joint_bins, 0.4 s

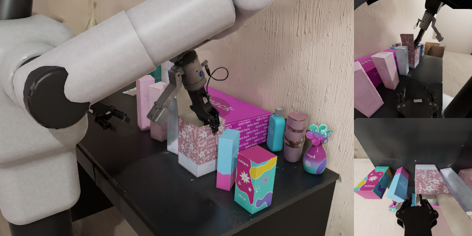R joints 117 20 -122 -106 -7 -4 60, 441 -33 147, 42 0 -91, 0 100 0, 23. L joints -20 97 74 -109 -60 -35 -30, 305 247 83, 46 -80 -37, -86 -50 1, 70. Camera -118 -704 559, 51 76 -41, 83 -56 0

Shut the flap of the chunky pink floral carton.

141 133 136 119 139 126 137 86 128 128 128 128 128 128 128 255
